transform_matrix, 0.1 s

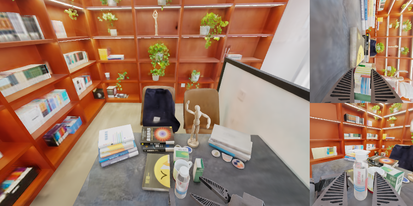R 322 -148 148, 65 74 -20, 75 -66 0, 76. L 330 -41 56, 98 0 -19, 19 0 98, 48. Base. Camera 49 25 716, 86 1 -50, 0 -100 -1
right matrix: 0.133 0.752 0.646 0.322 0.153 -0.660 0.736 -0.148 0.979 0.001 -0.203 0.148; gripper: 0.076
left matrix: 0.002 0.189 0.982 0.330 1.000 -0.005 -0.002 -0.041 0.004 0.982 -0.189 0.056; gripper: 0.048
base: 0.000 0.000 0.000

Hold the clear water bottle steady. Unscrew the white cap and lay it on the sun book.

right matrix: 0.136 0.753 0.644 0.321 0.155 -0.658 0.737 -0.148 0.979 0.000 -0.206 0.146; gripper: 0.078
left matrix: 0.003 0.187 0.982 0.324 1.000 -0.007 -0.002 -0.041 0.006 0.982 -0.187 0.059; gripper: 0.062
